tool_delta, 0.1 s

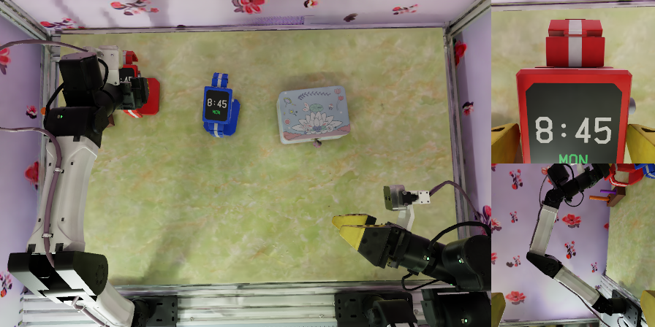R 163 537 -58, -93 13 34, 16 98 7, 93. L -289 721 258, 1 81 59, 100 0 -2, 71. Camera 862, 0 100 9, 100 0 0

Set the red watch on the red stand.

R500500500500500500499 L499499500501499499499
